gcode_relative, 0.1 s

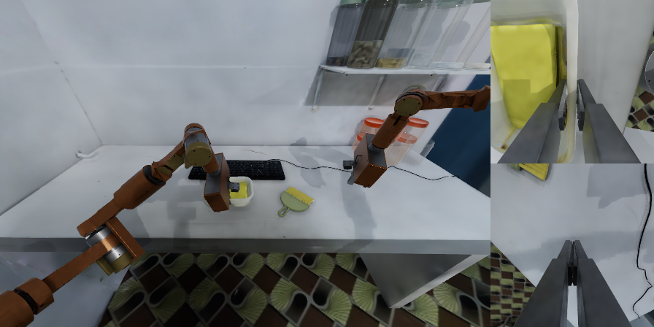R 811 -378 115, 19 1 -98, 89 -42 17, 0. L 762 57 72, 18 -20 -96, -98 -5 -17, 6. Base. Camera 366 2 506, 82 -1 -58, -1 -100 0

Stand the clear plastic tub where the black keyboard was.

T2 G91 G1 X-3.3 Y-7.1 Z-3.5 A0.1 B0.1 C-1.2 S0.0
